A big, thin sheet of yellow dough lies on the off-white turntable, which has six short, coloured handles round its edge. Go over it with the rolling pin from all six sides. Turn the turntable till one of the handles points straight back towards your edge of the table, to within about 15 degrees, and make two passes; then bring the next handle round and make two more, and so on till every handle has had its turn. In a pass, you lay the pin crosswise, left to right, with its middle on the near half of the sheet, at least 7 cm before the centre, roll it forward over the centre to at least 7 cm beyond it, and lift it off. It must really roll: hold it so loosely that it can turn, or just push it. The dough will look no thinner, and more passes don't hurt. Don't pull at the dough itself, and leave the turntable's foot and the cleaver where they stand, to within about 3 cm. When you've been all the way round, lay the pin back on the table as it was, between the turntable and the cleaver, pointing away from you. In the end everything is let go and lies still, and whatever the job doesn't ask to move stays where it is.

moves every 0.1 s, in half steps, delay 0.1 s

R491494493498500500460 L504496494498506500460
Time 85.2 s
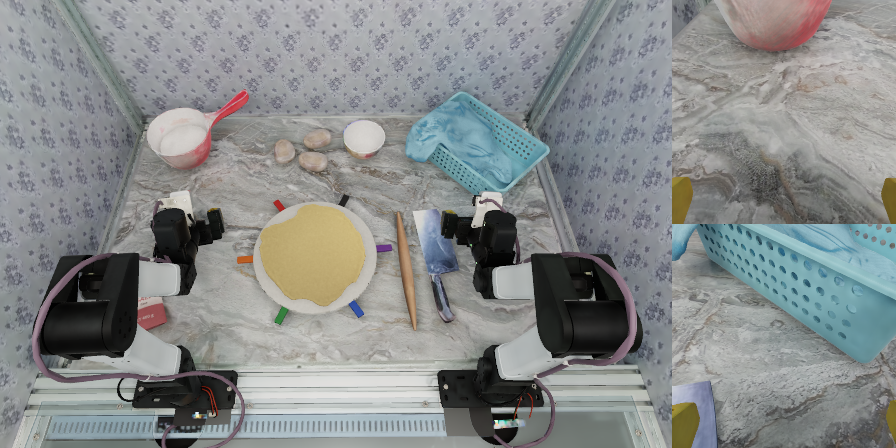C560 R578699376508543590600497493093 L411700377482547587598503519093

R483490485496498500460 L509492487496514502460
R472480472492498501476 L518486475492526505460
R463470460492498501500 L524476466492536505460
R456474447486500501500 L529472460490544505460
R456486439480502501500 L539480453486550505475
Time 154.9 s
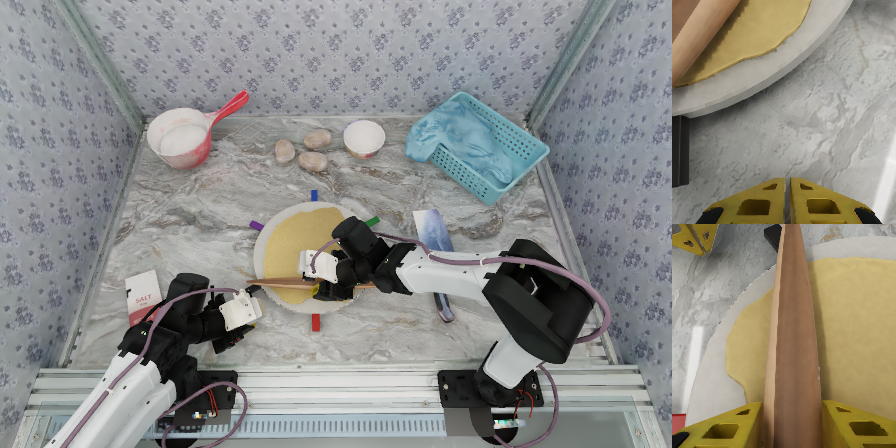C560 R485701331429570507502491600028 L455709314556575534538513409000

R498512494492490497500
R500516494492492495500
R502516496492492495500
R502516496492492495500
R504516496492494495500
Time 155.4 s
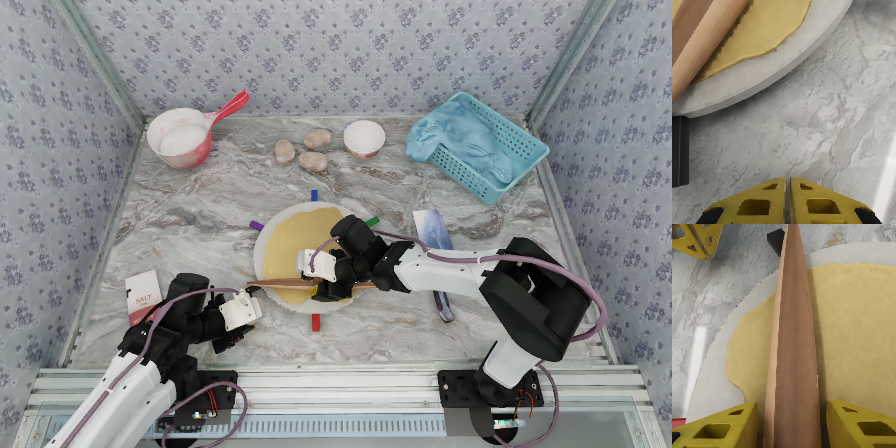C560 R484700331428569505500492600033 L455709314556575534538513409000

R506514494494496496500
R504510494496498496500
R502504496
hold
hold
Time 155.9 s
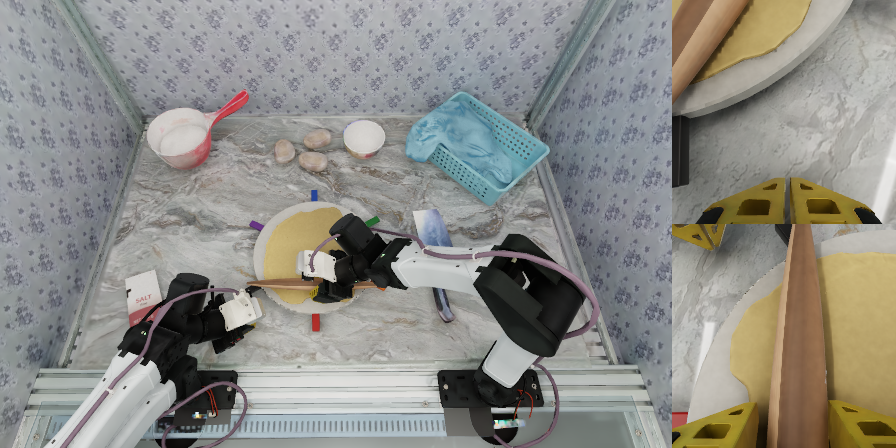C560 R484702330429571502498495600033 L455709314556575534538513409000

hold
R500502506
R503502510
R506502526 L502502494494502498500
R509498538 L503506490488504497500
R506498558 L505506484482504495500
R503498570 L509504481480506493500
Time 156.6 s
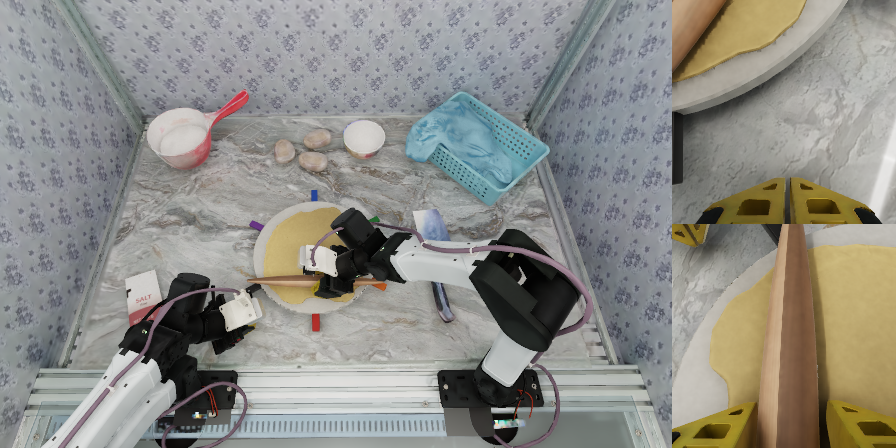C560 R485702334430571502498496600033 L454710314555577532538511408000

R499502580 L511494485483506491500
R499502582 L511490489487506489500
R502504560 L512484495493506488500
R502504558 L514480499497506490500
R502506560 L514480499499506492500
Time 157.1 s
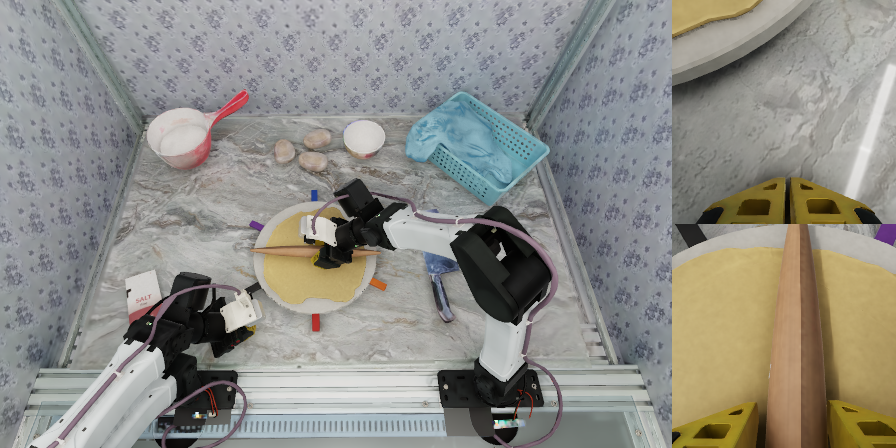C560 R485702351429571503500495600033 L454712311556579524538501407000

R499506552 L512480499499506492500
R504506560 L510480501499504492500
R504506560 L510482499500504494500
R500506560 L506490500
R504506556 L502496498
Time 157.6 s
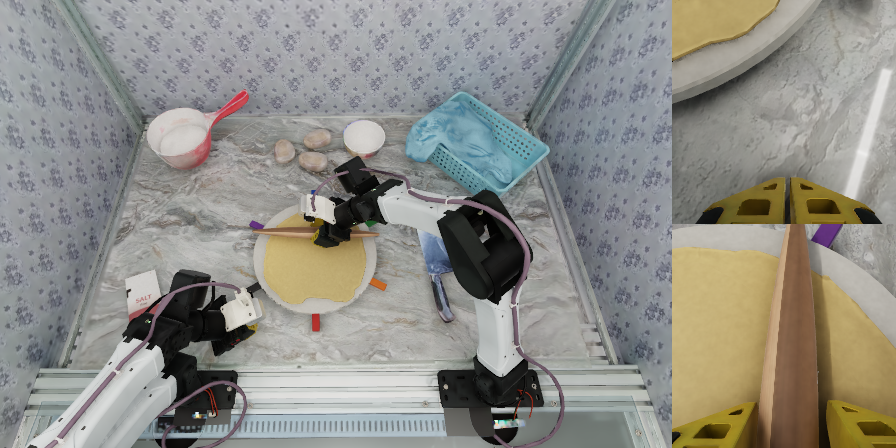C560 R484702365429570503499494600033 L455710311559578523536500407000

R506510536496496498500 L501500510
R503510520494496498500 L500500526
R502510506494496498485 L501498548
R502508500494498498485 L503494568508500497500
R504496498496498498491 L505488580514502497500
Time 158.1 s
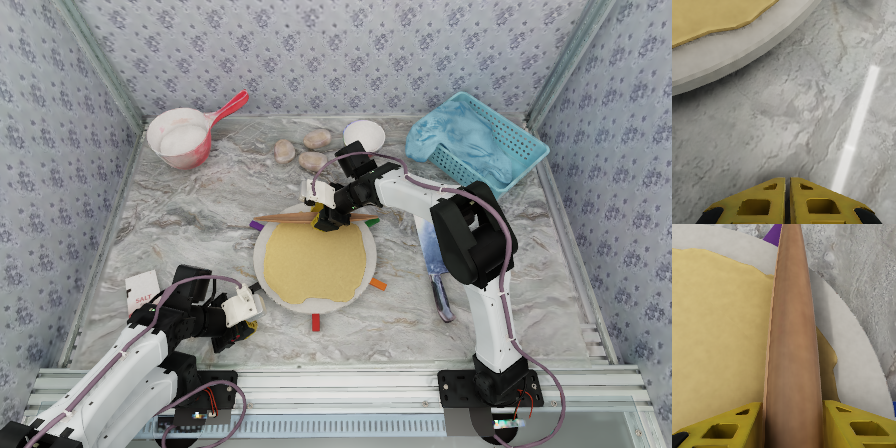C560 R484702373429571502498495600027 L455712312558580517536493407000

R504484498498500498491 L506486584518502497500
R503456486498500500491 L501486572520502497500
R500432474 L492486561518502497500
R498428476 L491490541516502497500
R497418454508502505490 L483490547516502499500
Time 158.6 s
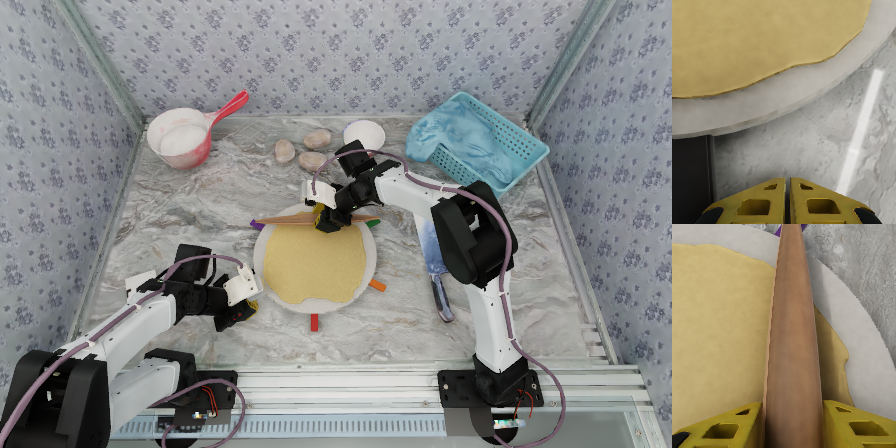C560 R485701372431572500498498600027 L454711322559579517536493407000

R494416436513502509490 L478490556514502499500
R495426418511504507490 L474492562514502501500
R490444416513506507490 L473492572514504501500
R491460422515508509490 L473494576512504501500
R495470424516510507490 L472496584512504501500
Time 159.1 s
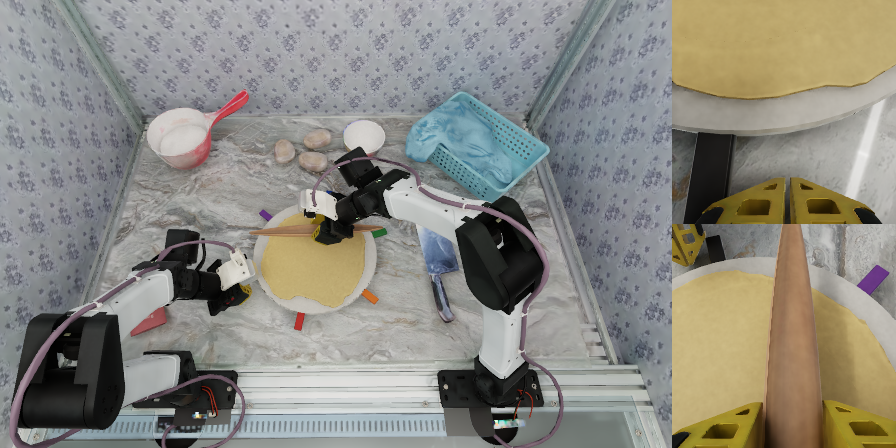C560 R485692357429571499495497600027 L450711332559578518537494407000

R493476426517512509490 L476496588510504501500
R491478430519512511490 L482498587510504501500
R490480439519514513490 L485500583508504501500
R491484449519514513490 L493500581508502499500
R489484463519514513490 L499502576
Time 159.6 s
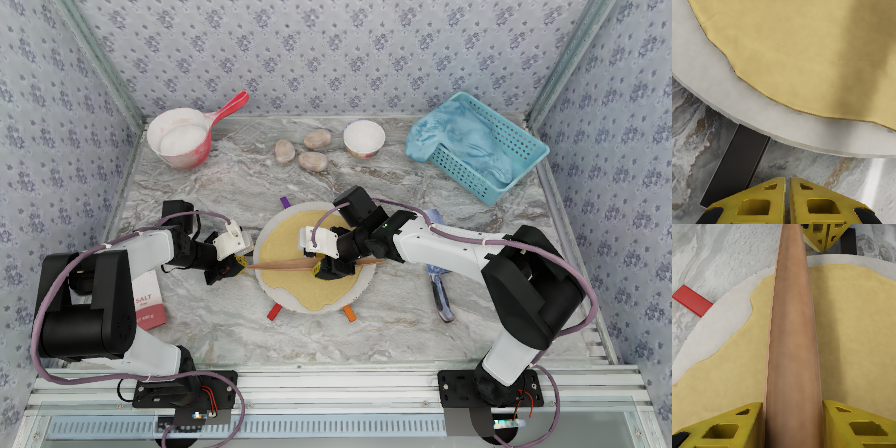C560 R486694338430571501495494600027 L446710348560578519535496407000

R490482473519514513490 L501502568
R491478489517514513490 L501504550
R492476497515514513490 L505504542
R492474503515512513490 L508504536
R492476501515510513490 L508504536
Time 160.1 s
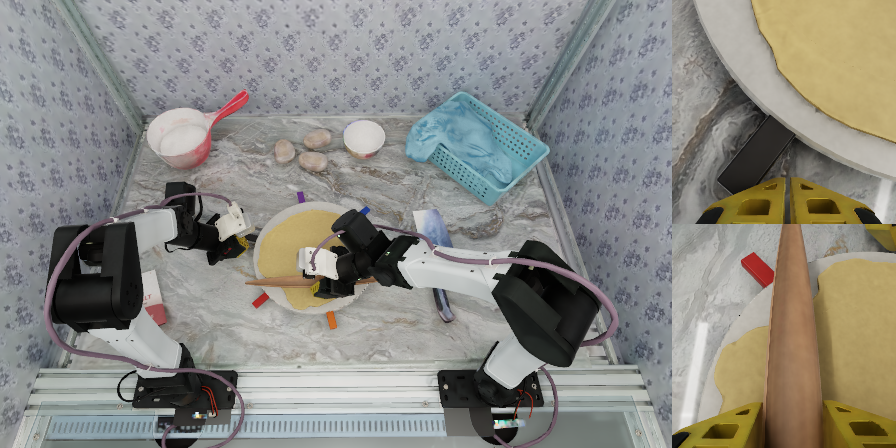C560 R485697330429570505497491600027 L445710359560577521535498406000

R494476500513510511490 L508506530
R494476500513510511490 L510506525
R494474502513510511490 L507506522
R494472506511508511490 L509508521
R495472508511508511490 L509508521
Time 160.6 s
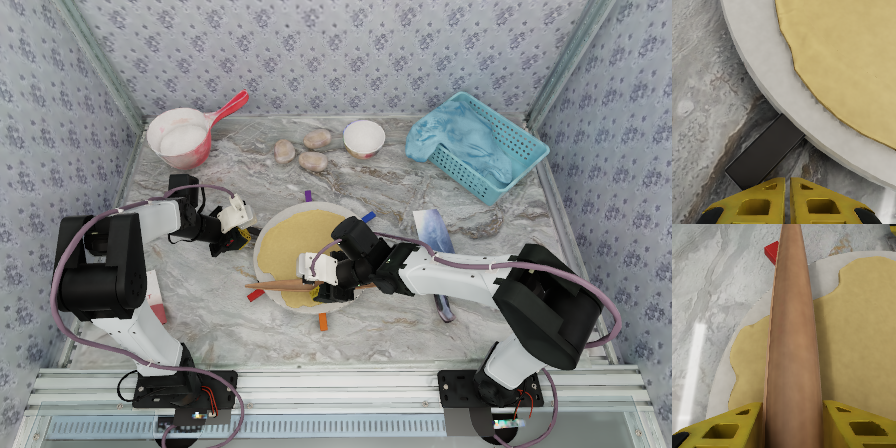C560 R485698328429570506498489599027 L446710364560577521535498406000

R495470508511508511490 L509508521
R495472508511508511490 L507508516
R497472508511508511490 L505508512
R495474508509506509490 L505508508
R495482508507504508490 L505508508
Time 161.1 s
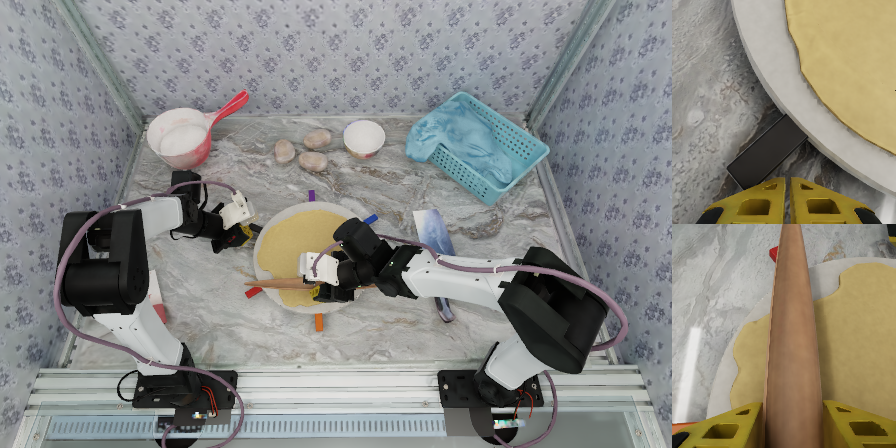C560 R485696329427568509500487599027 L447710366561577521535498406000

R496492506504504504490 L505508508
L505508508
L502508506
L500506506
L498504504
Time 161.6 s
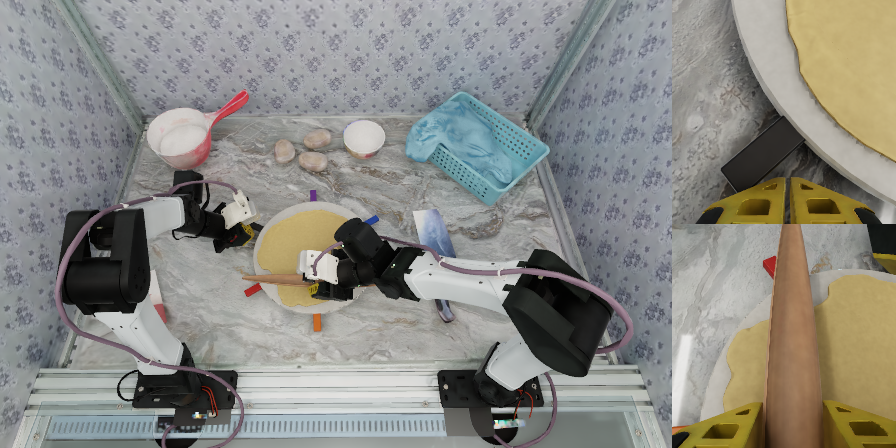C560 R484694330425566513503484599027 L448710367561577521535498406000

L496504502
L496504500
L496504498
L496502498
hold
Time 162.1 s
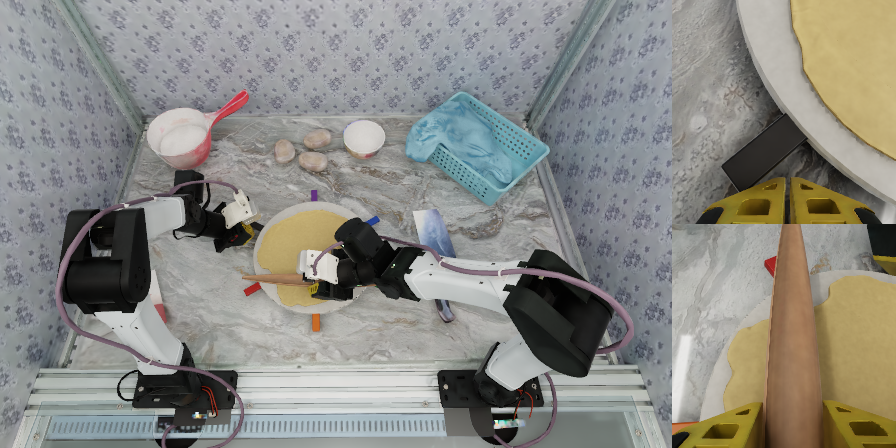C560 R484694330425565513503484599027 L448711367560577522536498407000

hold
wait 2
R498514500494496496490 L490496499
R496528502489494493490 L480490499
R498540504485494491490 L464480502
R498552502479490487490 L448470505
